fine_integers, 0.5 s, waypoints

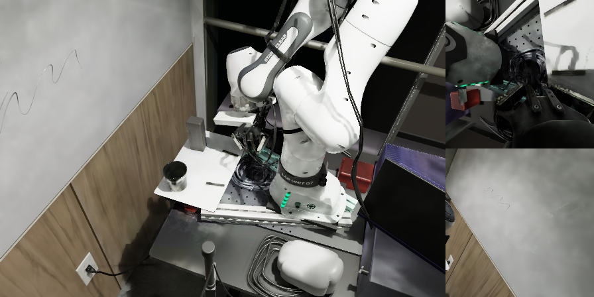R 156 -87 55, -30 33 -90, 93 -12 -35, 18. Camera -34 672 947, 25 -63 -74, -93 -37 0
15554,-8716,5511,-20647,-17109,290,1832

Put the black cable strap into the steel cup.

15516,-8789,5477,-20752,-17017,356,0
